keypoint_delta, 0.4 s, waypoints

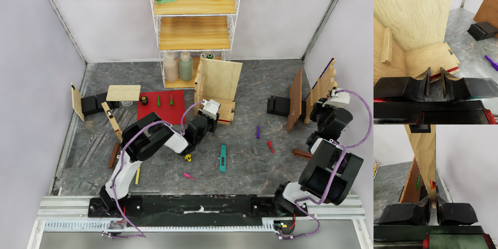R 499 814 552, 24 17 96, 97 0 -24, 12. L 99 919 575, 52 19 83, 85 -2 -52, 26. Camera 955, -2 87 50, 100 3 0

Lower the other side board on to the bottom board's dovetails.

R497471499514499497490499503 L498506498501508498493507502
